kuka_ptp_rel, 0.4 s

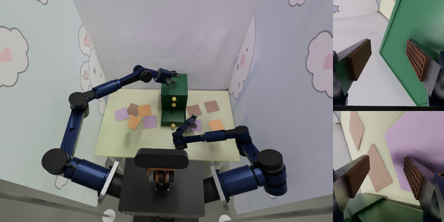R joints 150 -93 69 20 -93 39, 510 -190 34, 66 -40 -64, -54 34 -77, 46. L joints -6 75 -51 -118 33 108, 680 -49 286, 38 -66 -64, -31 56 -76, 46. Camera -187 -29 1282, 52 3 -85, 4 -100 -1

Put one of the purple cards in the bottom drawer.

R: PTP_REL {A1 -0.29, A2 0.41, A3 0.71, A4 -0.53, A5 -0.16, A6 0.25}
R: GRIP(45.2)
L: GRIP(45.3)
